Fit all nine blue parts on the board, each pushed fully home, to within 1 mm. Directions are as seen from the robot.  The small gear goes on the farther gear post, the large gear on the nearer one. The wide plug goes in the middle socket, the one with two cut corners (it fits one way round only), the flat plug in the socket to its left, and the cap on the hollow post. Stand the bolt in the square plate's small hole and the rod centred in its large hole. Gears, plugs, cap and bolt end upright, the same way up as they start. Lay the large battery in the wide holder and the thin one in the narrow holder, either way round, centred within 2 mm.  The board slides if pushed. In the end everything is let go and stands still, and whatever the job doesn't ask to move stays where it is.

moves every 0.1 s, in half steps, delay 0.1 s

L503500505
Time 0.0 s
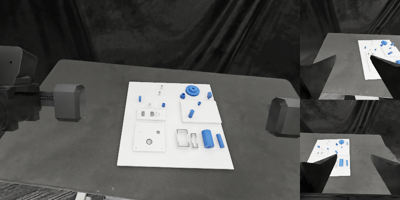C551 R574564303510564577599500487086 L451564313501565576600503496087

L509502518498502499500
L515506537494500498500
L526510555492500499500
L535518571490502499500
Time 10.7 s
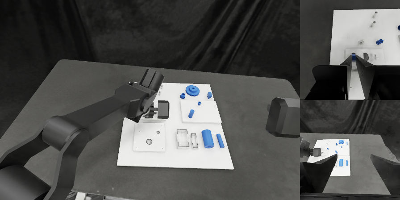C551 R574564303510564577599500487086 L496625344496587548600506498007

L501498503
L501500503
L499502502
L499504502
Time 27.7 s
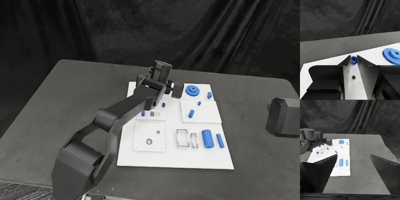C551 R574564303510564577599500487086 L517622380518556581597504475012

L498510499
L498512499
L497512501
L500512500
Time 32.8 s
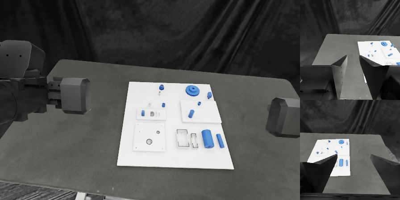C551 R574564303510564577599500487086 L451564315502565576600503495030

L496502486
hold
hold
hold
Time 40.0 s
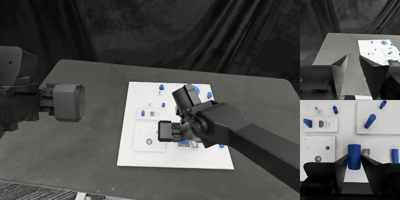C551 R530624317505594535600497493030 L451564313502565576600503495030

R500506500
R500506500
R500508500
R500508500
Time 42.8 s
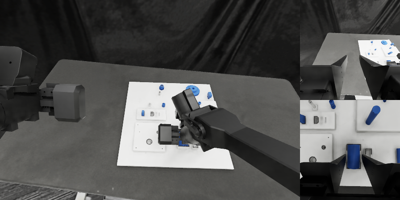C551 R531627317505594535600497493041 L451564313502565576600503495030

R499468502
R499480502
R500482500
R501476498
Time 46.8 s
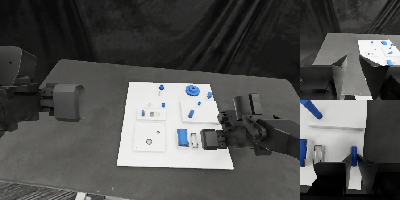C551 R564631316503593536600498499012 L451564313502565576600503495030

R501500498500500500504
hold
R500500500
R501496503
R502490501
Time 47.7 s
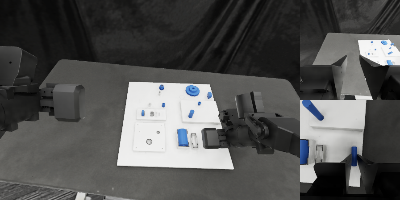C551 R565628315503594535600497499012 L451564313502565576600503495030

R499492502
hold
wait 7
R487498502
R450498504500504500500
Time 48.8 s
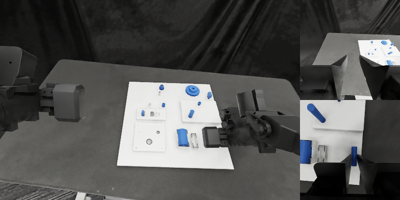C551 R562627316503593536600497499012 L451564313502565576600503495030

R410496504499508502500
R391494499499510502500
R396494495499508502500
R429498493
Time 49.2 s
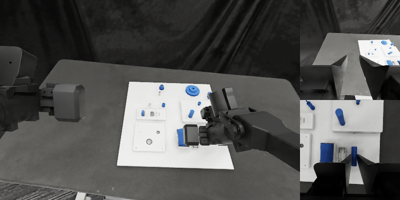C551 R544626316504593535600498494012 L451564313502565576600503495030

R468500496
R496502499
hold
hold
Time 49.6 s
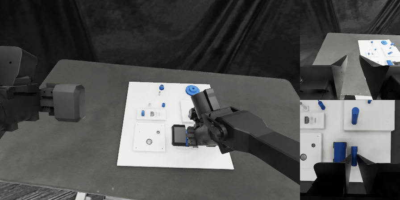C551 R540626315505593535600498493012 L451564313502565576600503495030

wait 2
R500502500
R502508501
R503510499
R502508501
R500508500
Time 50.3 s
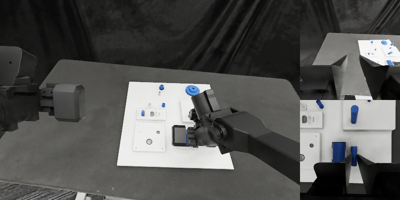C551 R541627316505594535600498493012 L451564313502565576600503495030

R500508500
R501508498
R500508500
R500508500
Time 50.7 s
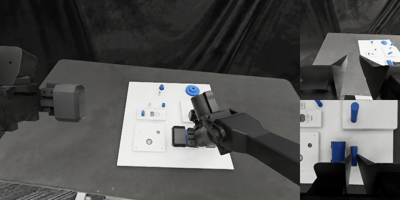C551 R541628316505593535600498493012 L451564313502565576600503495030

R500504500
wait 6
R500500500
R503504499
hold
hold
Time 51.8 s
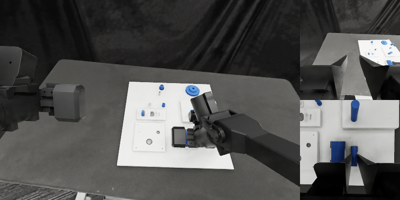C551 R541629315505594535600498493012 L451564313502565576600503495030

R503500499500502500514
R501500498500502500512
R500500500500500500507
hold
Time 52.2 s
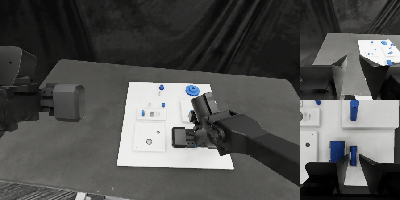C551 R541629315505594535600497493021 L451564313502565576600503495030

hold
hold
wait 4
R502488501
R499474502
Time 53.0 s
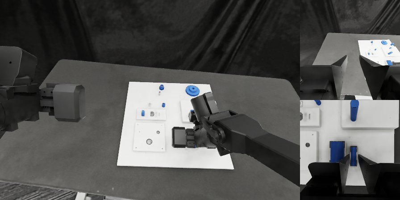C551 R541629315505594535600497493022 L451564313502565576600503495030

R499476502
R503480499
R501476498
R501480498
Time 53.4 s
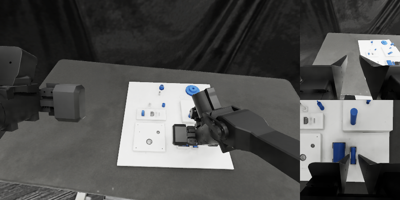C551 R541623316505594535600497493022 L451564313502565576600503495030

R500486500500500500512
R500488500500500500512
R500490500500500500505
hold
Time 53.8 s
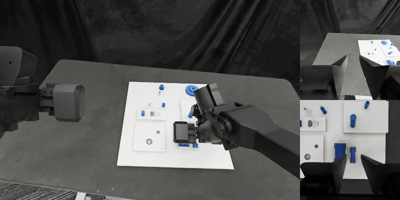C551 R541621316505594535600497493033 L451564313502565576600503495030

hold
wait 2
R498498506
R497492527500494500500
R495486553501486498500
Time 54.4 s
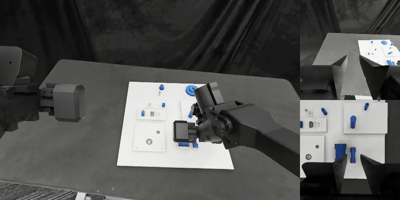C551 R541620319504594535600497495033 L451564313502565576600503495030

R493484571501482498500
R496484581501480498500
R499486580500478500500
R504490571500480500500
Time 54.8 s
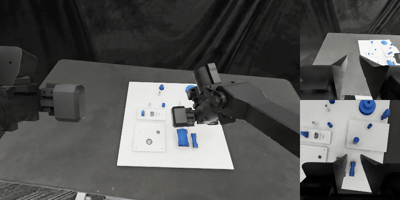C551 R540617334500593536600497509033 L451564313502565576600503495030

R504494556503484499500
R503498535500490500500
R499500515
R499502504
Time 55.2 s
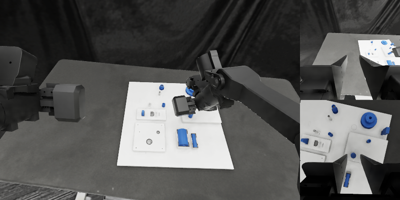C551 R541617340497593535599497515033 L451564313502565576600503495030

hold
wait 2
R501510498
R502520501
R500524500
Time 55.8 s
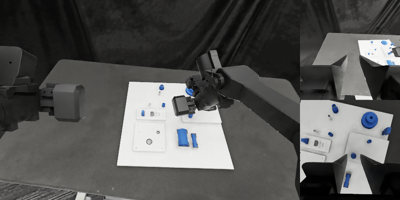C551 R541619340497594535599497515033 L451564313502565576600503495030

R500524500
R500514500
R498514499
R498514499
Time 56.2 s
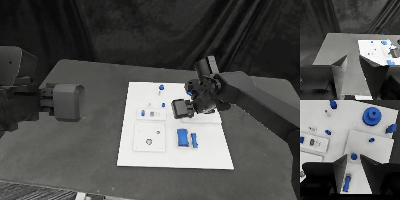C551 R541623340497594535599497515033 L451564313502565576600503495030

R500516500
R502512501
R502512501
R500512500500500500491
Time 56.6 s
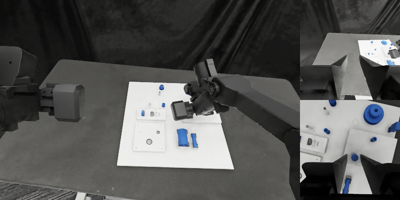C551 R541625340497594535599497516033 L451564313502565576600503495030

R500510500500500500491
R500506500500500500482
R500502500500500500487
R500500500500500500492
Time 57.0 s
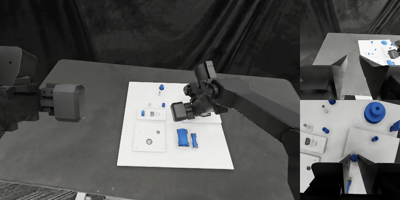C551 R541626340497593535599497516013 L451564313502565576600503495030

hold
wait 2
R499500497500500500505
hold
R502498501
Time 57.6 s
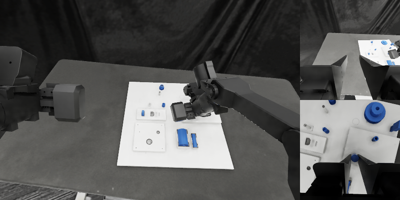C551 R541626340497593536599497516013 L451564313502565576600503495030

R502498501
R499490502
R498486499
R498478499
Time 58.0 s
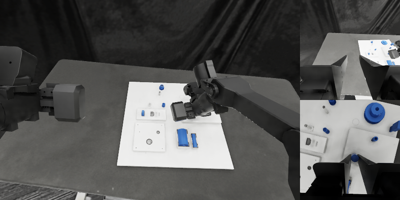C551 R541625340497594535599497516013 L451564313502565576600503495030

R500470500
R500472500
R498484499
hold
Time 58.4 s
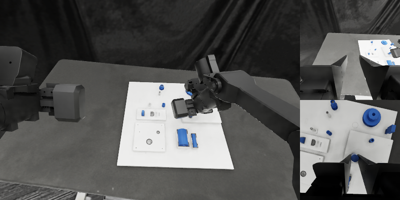C551 R541621340497594535599497516013 L451564313502565576600503495030

hold
hold
hold
hold
hold
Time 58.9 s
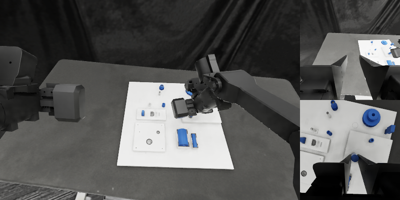C551 R540621340497593535599497516013 L451564313502565576600503495030

hold
R472502489500494500500
R404502459500476500500
R336506416500458500500
R304508380500448500500
R329512373500452500500
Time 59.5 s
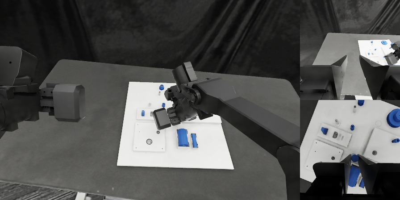C551 R514621325489594534592497538013 L451564313502565576600503495030

R389508408500468500500
R456502460500488500500
R492500491
hold
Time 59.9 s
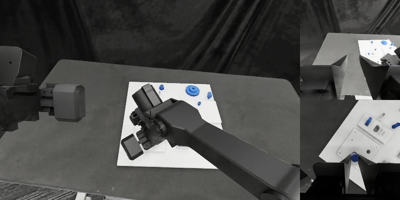C551 R500622313484593532586497551013 L451564313502565576600503495030

hold
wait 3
R500504500
R502506501
R500504500
